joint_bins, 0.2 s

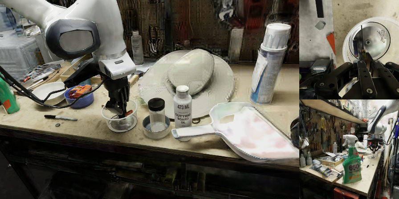R joints -14 17 -28 -121 12 138 40, 437 -377 53, 0 0 -100, 100 0 0, 10. Camera -25 -627 449, 79 27 -56, 27 -96 -8

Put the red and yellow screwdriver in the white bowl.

128 127 128 128 127 127 129 0
